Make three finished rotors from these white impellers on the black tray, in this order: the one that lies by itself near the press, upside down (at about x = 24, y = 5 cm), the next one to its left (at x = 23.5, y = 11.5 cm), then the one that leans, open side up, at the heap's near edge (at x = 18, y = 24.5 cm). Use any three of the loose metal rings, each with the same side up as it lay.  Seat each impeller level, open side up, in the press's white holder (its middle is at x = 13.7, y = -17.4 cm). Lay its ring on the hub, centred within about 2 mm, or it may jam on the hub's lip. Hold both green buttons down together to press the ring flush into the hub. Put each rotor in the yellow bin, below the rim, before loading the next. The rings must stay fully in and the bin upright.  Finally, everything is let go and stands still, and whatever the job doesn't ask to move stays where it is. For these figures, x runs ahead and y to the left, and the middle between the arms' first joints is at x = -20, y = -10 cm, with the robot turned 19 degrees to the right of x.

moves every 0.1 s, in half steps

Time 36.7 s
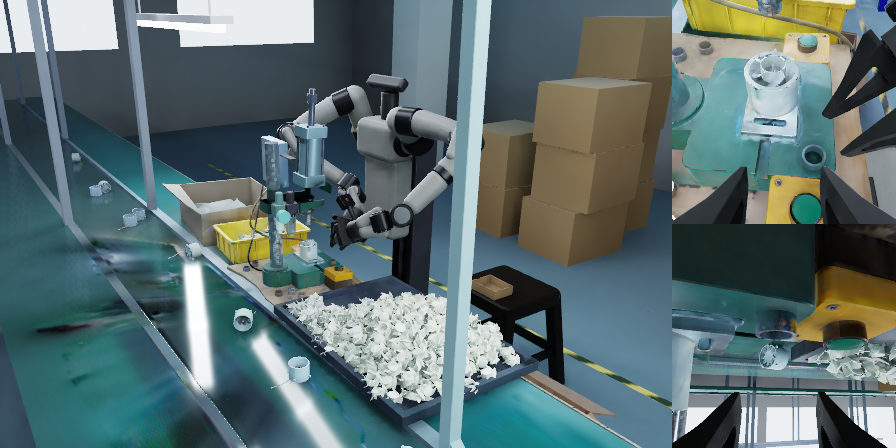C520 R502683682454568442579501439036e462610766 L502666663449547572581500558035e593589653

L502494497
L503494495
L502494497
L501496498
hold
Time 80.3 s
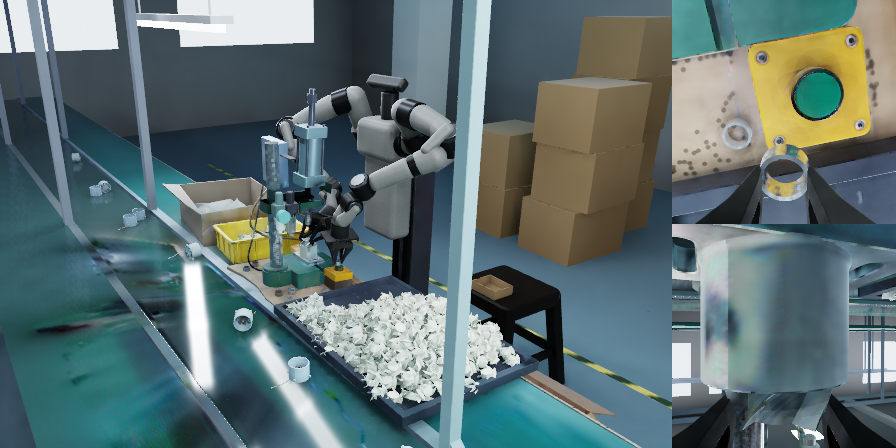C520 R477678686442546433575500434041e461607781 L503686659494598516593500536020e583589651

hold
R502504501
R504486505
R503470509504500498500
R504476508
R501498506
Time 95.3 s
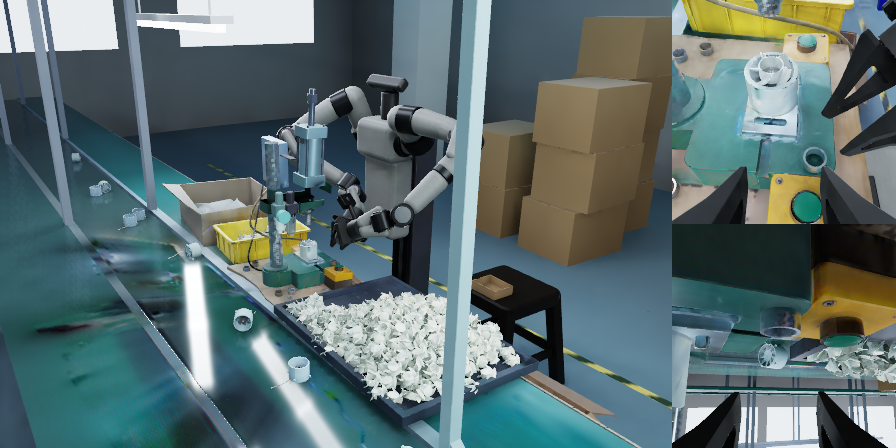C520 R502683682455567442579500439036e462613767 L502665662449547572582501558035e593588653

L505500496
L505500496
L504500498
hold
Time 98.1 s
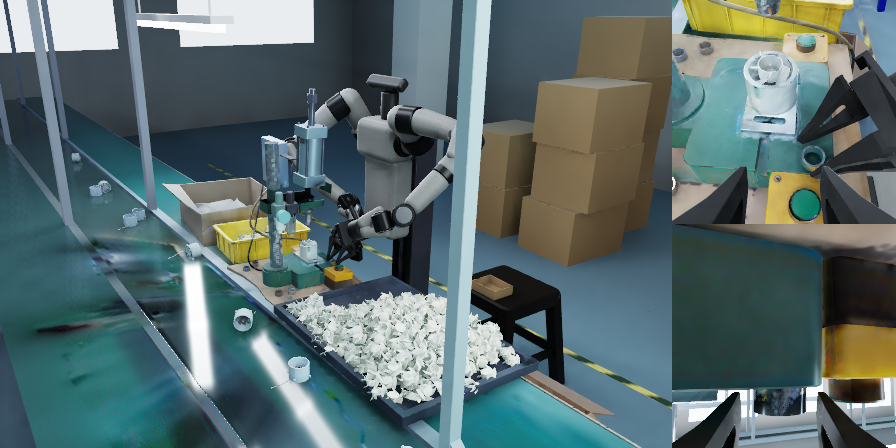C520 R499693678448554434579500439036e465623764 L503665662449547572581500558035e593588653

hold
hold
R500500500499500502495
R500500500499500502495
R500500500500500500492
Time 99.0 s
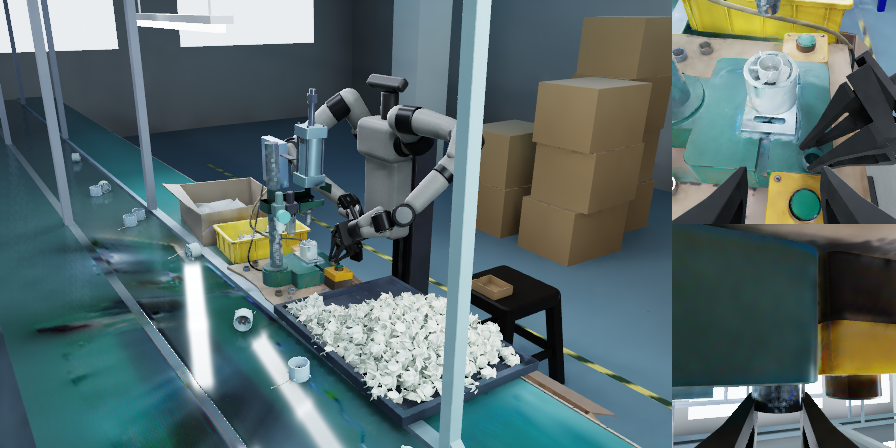C520 R499692677448553433579500439020e465623764 L503665662449547572581500558035e593588653

R499500502500500500492
R499500502500500500495
R500500500500500500495
R500500500500500500506
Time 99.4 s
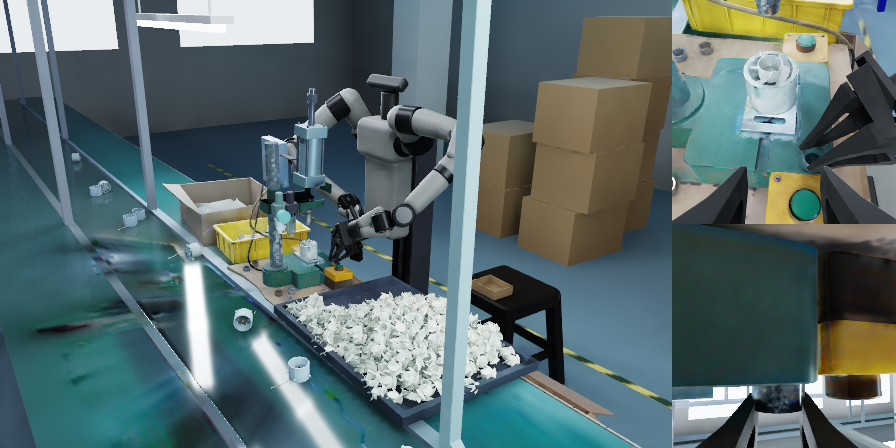C520 R499692677448553433579500439020e465622764 L503665662449547572581500558035e593588653

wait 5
R499474502
R498448503
R499426504
R495422504
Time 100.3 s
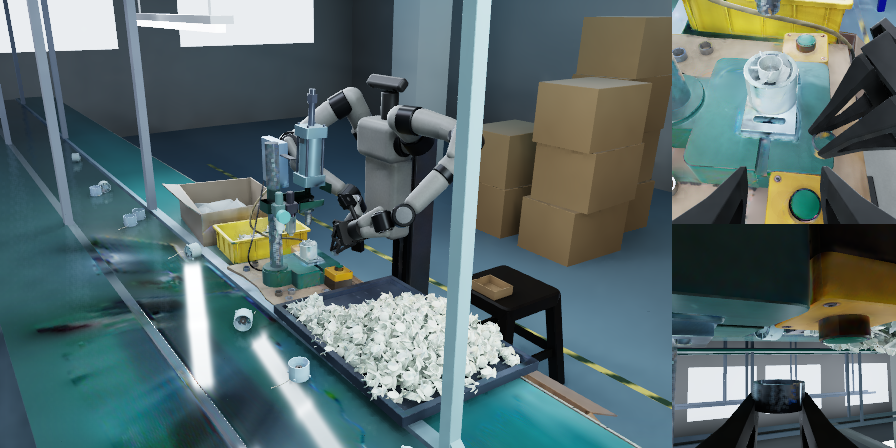C520 R500683678450554433580499439020e463617766 L503665662449547572581500558035e593588653

R481422514
R466428525501504503500e485446550
R445460543502506504500e489456567
R438484545501506503500
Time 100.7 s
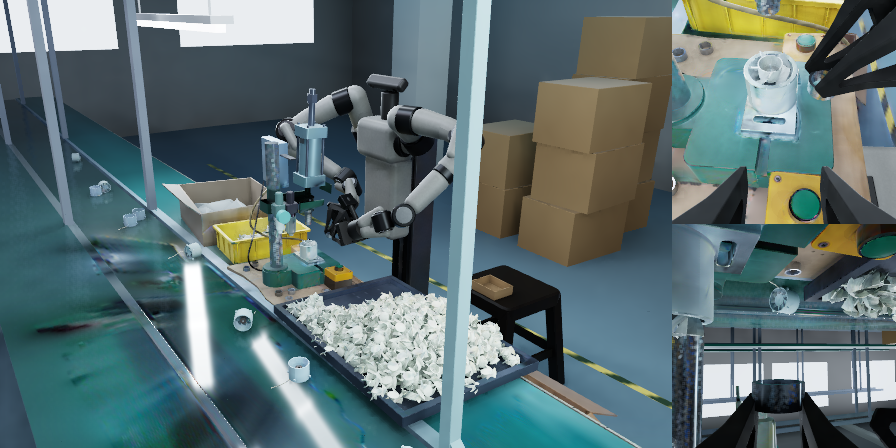C520 R494671684448554434578499437020e461607774 L503665662449547572581500558035e593588653

R443498546501506503500
R464500529
R474498514
R473502511
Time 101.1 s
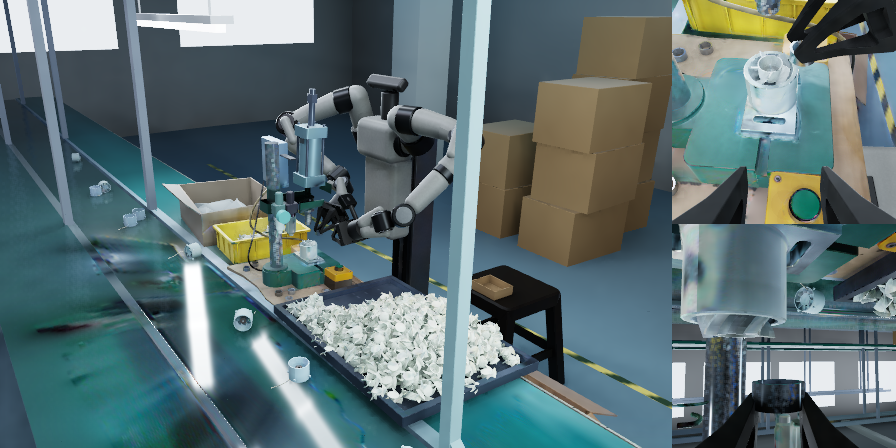C520 R487671688446553435577500436020e461603781 L503665662449547572581500558035e593588653

R466506515500502500500
R471508514
R482506509
R486510503
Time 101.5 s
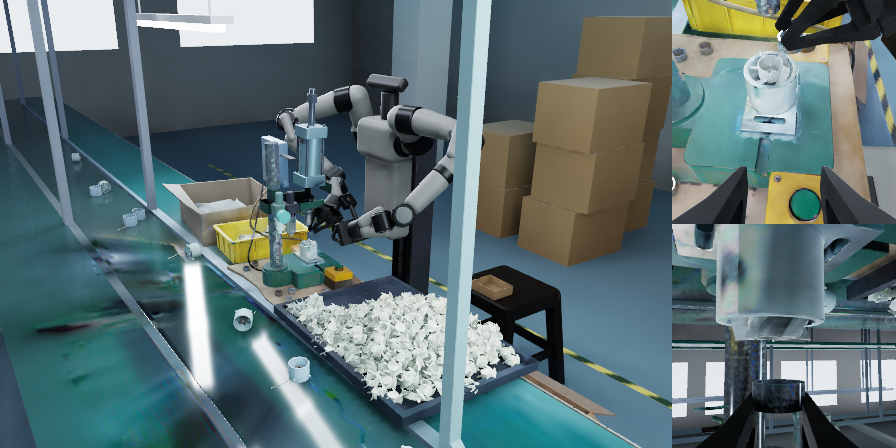C520 R482672691445553435576499435020e461601785 L503665662449547572581500558035e593588653

R492512494
R494512491
R498510489
R498506489
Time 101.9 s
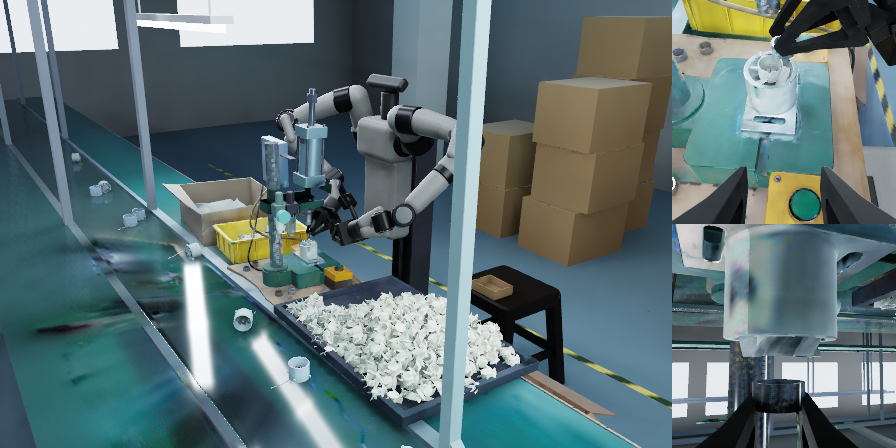C520 R481674690445553436576500435020e461602785 L503665662449547572581500558035e593588653

R495506489
R497506491
R498504492
R502502494
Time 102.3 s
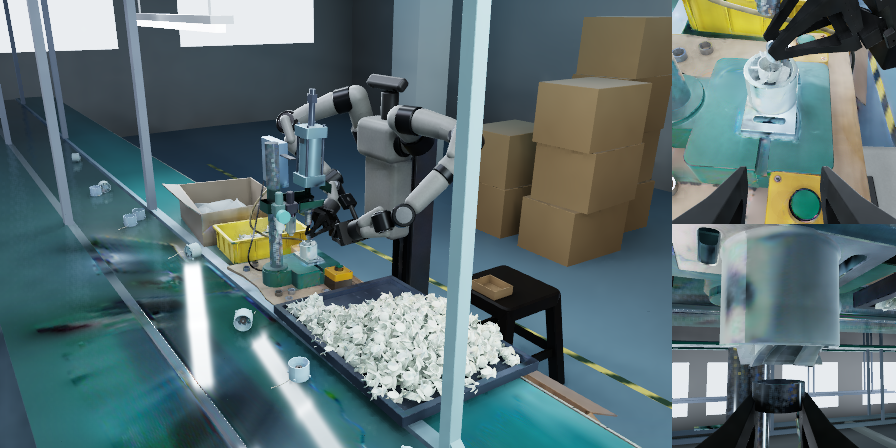C520 R480675689445553436576500435020e461603784 L503665662449547572581500558035e593588653

R501500496
R501500496
R499500497
R499500497
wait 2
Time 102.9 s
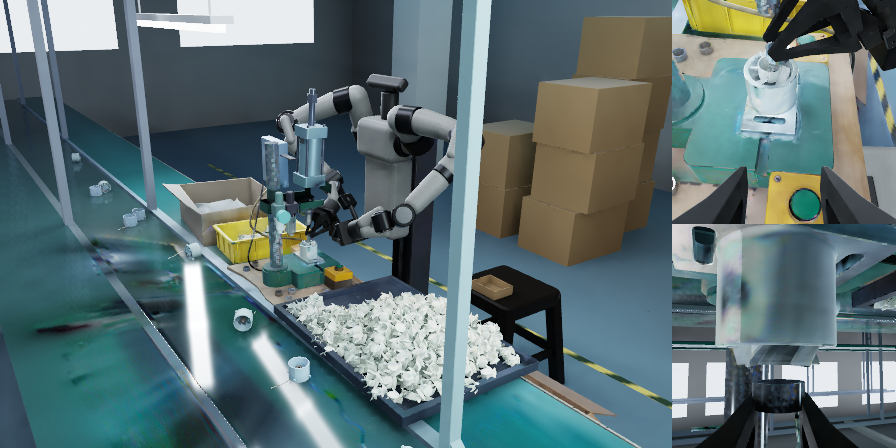C520 R480675689445553436576500435020e461603784 L503665662449547572581500558035e593588653

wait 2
R498502496
R496506495
R496508495
R498510496
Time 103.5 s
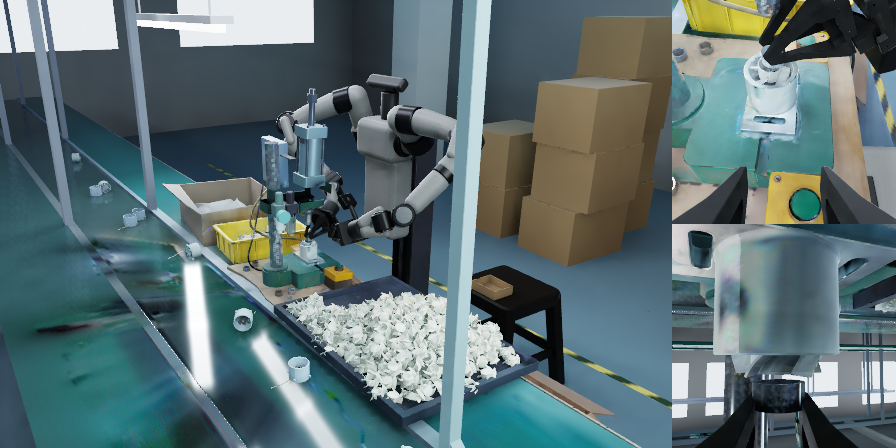C520 R479676688445553436576500435020e461604783 L503665662449547572581500558035e593588653

R499508494
R499506494
R499506497
R500508500
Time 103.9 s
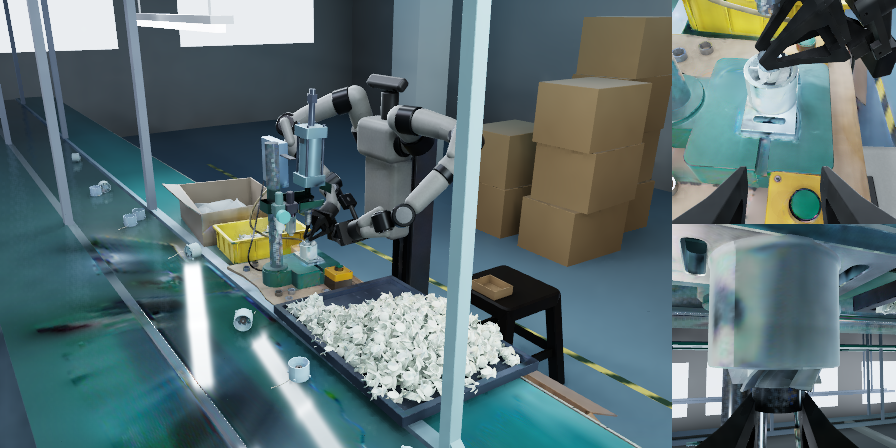C520 R479677687445553436576500435020e461605782 L503665662449547572581500558035e593588653

R502506501
R500500500
hold
R499498502
R501498503
R502496504
R502496504
R501498506
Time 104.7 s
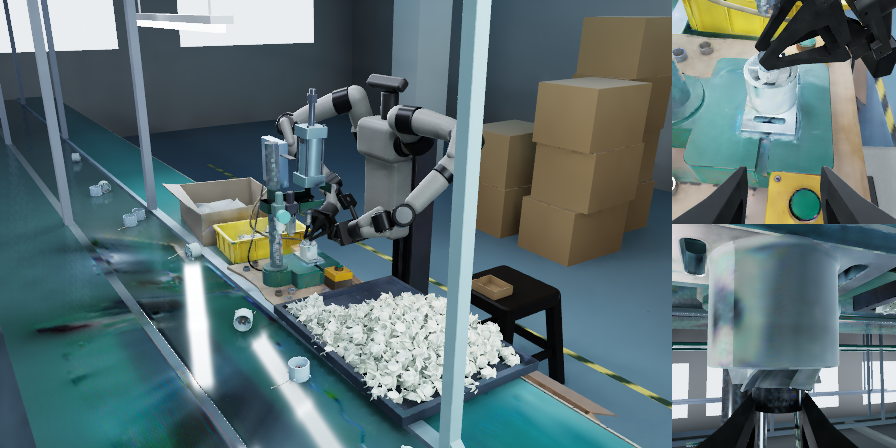C520 R479677687445553436576500435020e461605782 L503665662449547572581500558035e593588653

R502498504
R502500504
R502500504
R502500504
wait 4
R504488508
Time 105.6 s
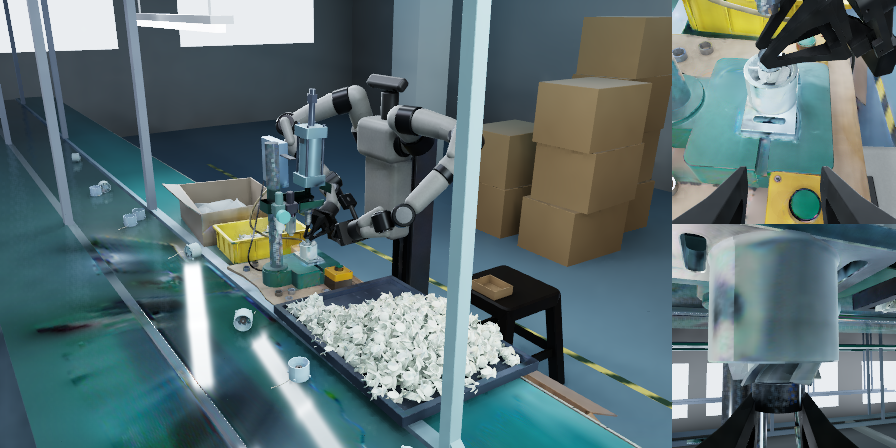C520 R479677687445553436576499435020e461604783 L503665662449547572581500558035e593588653

R507476514
R517470526
R519470532
R514482522
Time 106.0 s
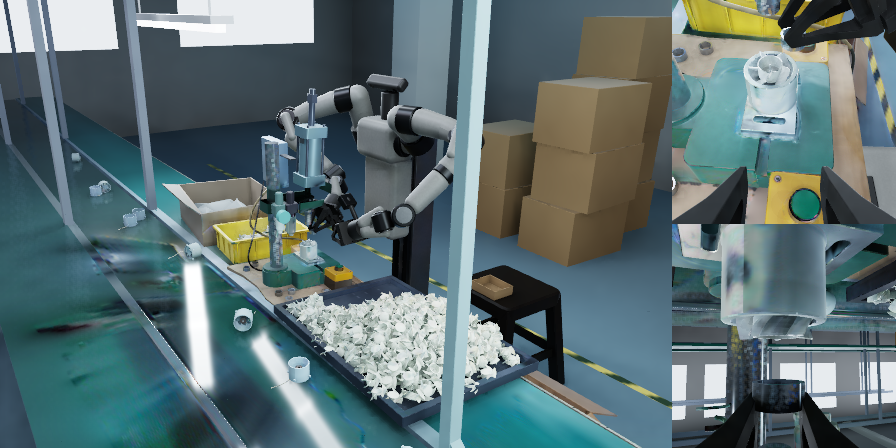C520 R483671692446554435577499436020e461600786 L503665662449547572581500558035e593588653

R501492506
R492506494
R488512489
R488512489
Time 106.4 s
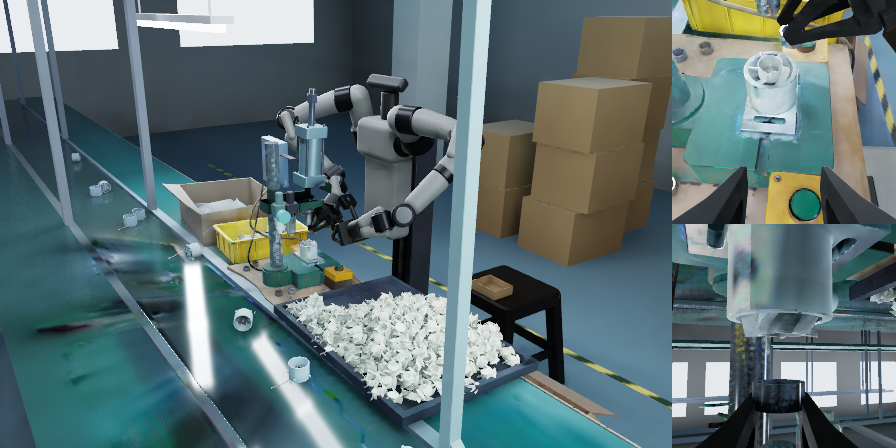C520 R482671692445553436576500435020e461600786 L503665662449547572581500558035e593588653

R493508488
R495508489
R494510491
R497508491
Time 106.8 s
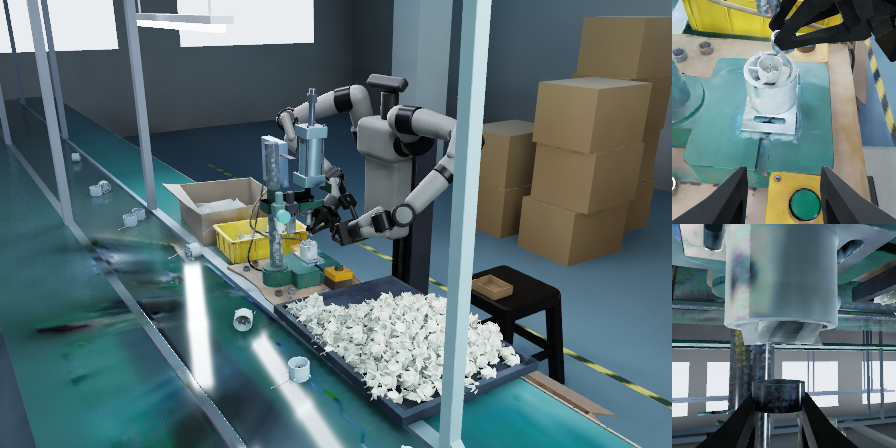C520 R480673690445553436576500435020e461601785 L503665662449547572581500558035e593588653

R498508492
R497508491
R497510491
R497508493
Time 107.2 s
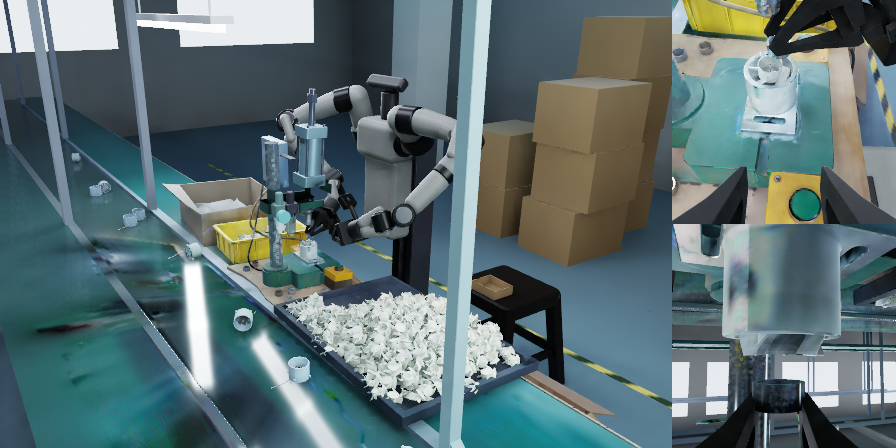C520 R480674690445553436576500435020e461602784 L503665662449547572581500558035e593588653

R501504496
R502502497
R502502497
hold
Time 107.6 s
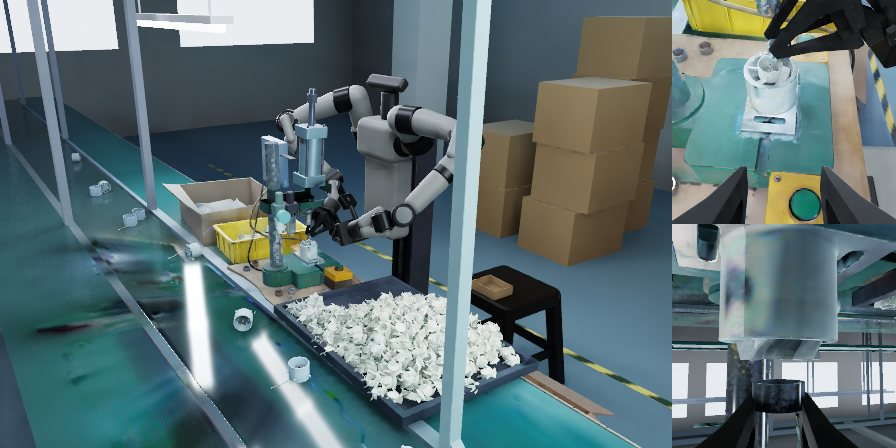C520 R480674689445553436576500435020e461602784 L503665662449547572581500558035e593588653

hold
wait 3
R498504496
R496506495
R498506496
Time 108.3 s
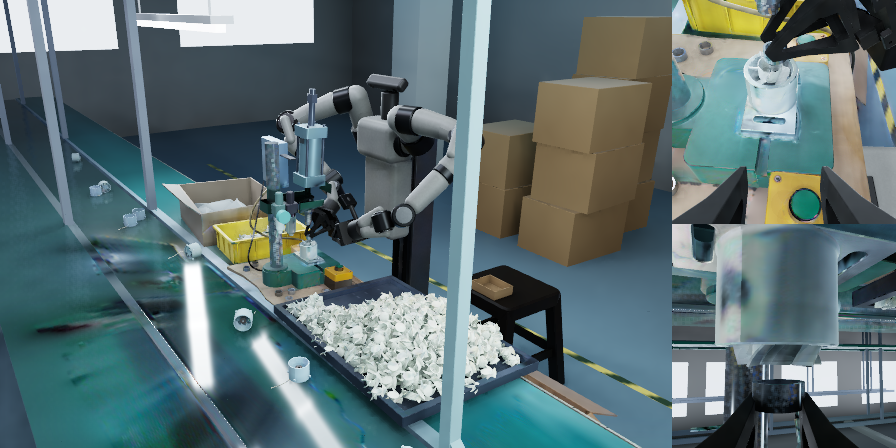C520 R479675688445553436576500435020e461603784 L503665662449547572581500558035e593588653

R499506497
R498508496
R498506496
R498506496
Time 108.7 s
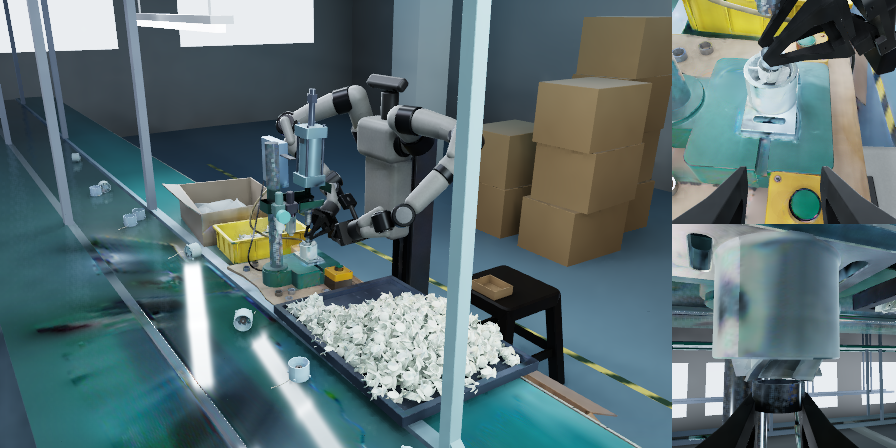C520 R479676688445553436576500435020e461604783 L503665662449547572581500558035e593588653

R499506494
R498506496
R500506500
R500506500
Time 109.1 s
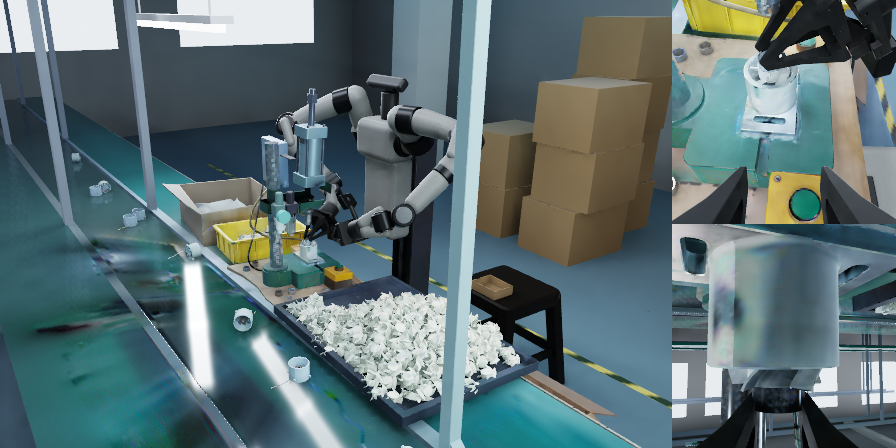C520 R479677687445553436576500435020e461604782 L503665662449547572581500558035e593588653

R500506500
R500500500
hold
R499498502
R499496502
R499496504
R501496506
R501498506
R502498504
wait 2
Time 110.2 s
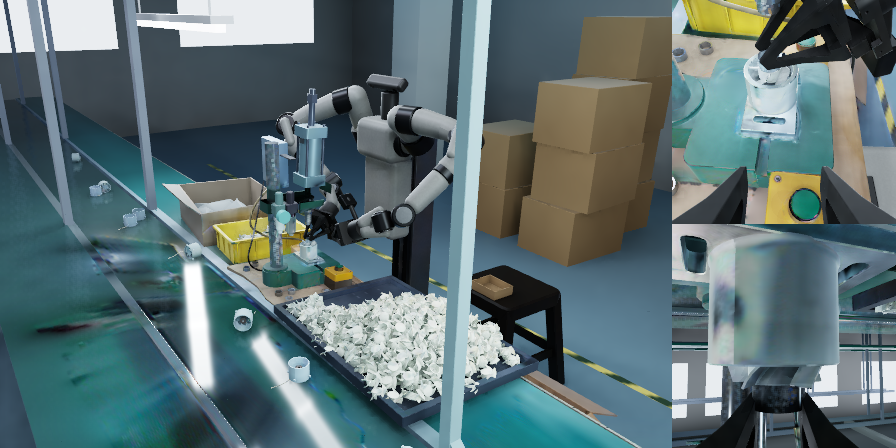C520 R479677687445553435576500435020e461604783 L503665662449547572581500558035e593588653

R501500503500500500517 L499510504493502496495
R499498502500500500517 L498518511485504490495
R499500502500500500512 L497526515476508486492
L495524521473510487492
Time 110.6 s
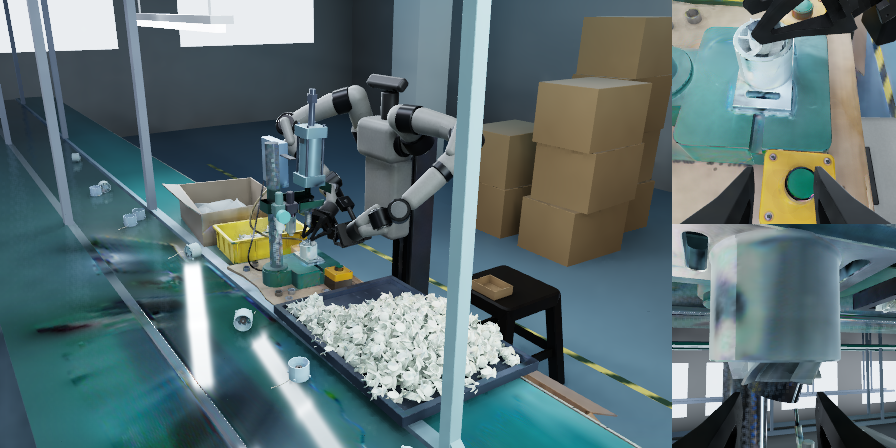C520 R479677687445553436576500435035e461604783 L504670662455560566583500556026e593587654

R513490521 L499530519472510484492
R526480539 L497530522471510483492
R518488563509500494500 L492524519473510487492
R498498571514500490500 L492518519478510490492
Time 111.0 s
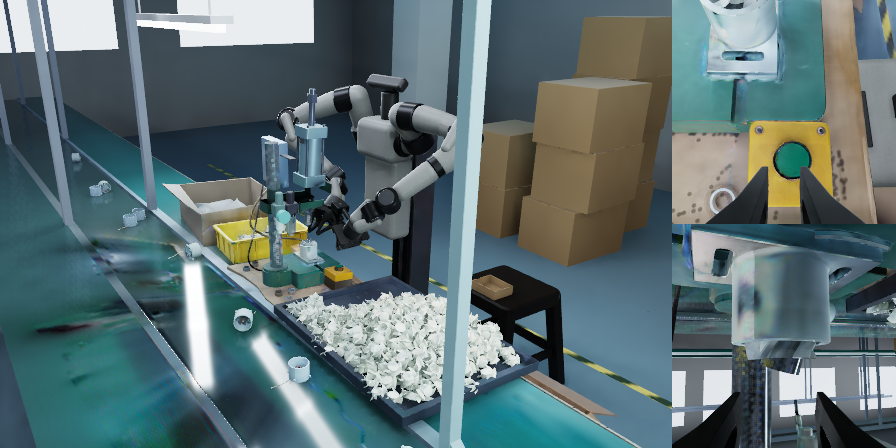C520 R483674695448557436577499436035e462600788 L505676665467576555586500551014e592586654

R489504570517500490500 L494518516481508492494
R493506546512500493500e514478548 L494510516491506496495
R495502535508498496500e513486542 L494508513491504496495
R500504536509498494500 L496512509487504494495
